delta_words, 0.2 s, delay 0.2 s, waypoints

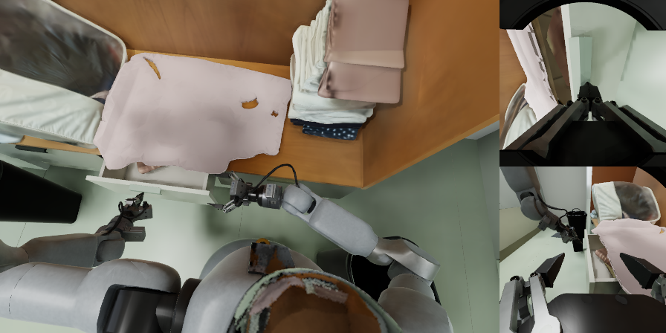R -134 859 192, -96 23 16, 17 0 99, 98. L -434 1015 209, 0 70 71, -10 71 -70, 0. Camera 1280, 0 95 30, 100 0 0

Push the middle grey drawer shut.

R right 0 tipaway 0 open 1 L right 3 up 3 away 37 tipnear 1
